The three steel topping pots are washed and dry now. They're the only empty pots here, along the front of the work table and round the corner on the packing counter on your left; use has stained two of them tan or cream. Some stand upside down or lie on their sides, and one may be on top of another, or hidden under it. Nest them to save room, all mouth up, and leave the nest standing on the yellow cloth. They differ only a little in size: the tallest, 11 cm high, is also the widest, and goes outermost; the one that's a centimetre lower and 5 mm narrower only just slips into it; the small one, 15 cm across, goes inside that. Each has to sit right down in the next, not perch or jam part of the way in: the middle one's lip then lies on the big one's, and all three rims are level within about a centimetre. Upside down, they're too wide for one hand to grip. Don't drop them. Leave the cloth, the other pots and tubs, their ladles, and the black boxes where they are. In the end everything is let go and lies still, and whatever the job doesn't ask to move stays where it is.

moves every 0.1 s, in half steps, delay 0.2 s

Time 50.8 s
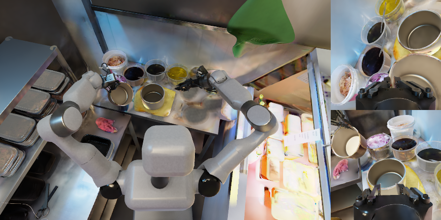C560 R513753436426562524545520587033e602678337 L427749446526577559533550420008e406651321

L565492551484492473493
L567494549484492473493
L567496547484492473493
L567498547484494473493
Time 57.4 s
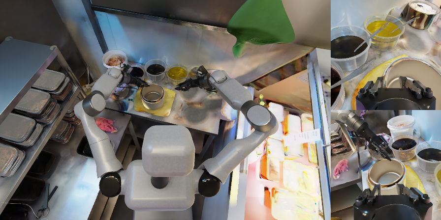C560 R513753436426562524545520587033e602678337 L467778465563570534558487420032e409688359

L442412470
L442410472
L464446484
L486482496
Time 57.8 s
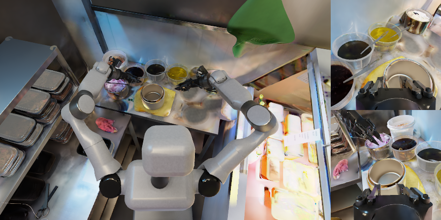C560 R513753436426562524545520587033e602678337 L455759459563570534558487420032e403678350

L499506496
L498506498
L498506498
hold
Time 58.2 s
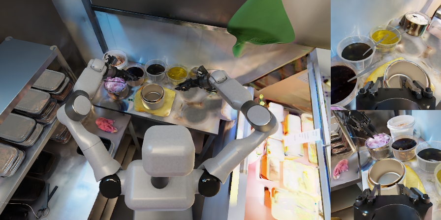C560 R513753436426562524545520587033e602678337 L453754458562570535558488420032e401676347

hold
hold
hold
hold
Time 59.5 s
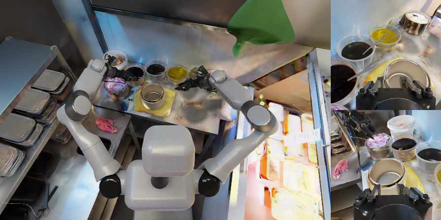C560 R513753436426562524545520587033e602678337 L452755458562570535558488420032e401676347

done
